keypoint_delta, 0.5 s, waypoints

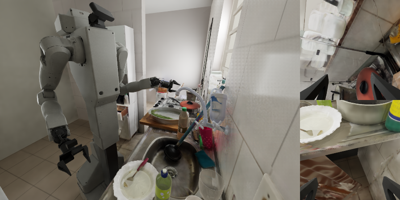R -342 509 443, 71 47 -52, -58 0 -81, 89. L 255 272 1052, 97 26 -4, -26 90 -36, 59. Base. Head 24 58. Camera 601, 0 34 94, 100 0 0

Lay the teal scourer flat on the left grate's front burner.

R500500500500500500500500500 L440569385452517414490518403 B500500500 E500500
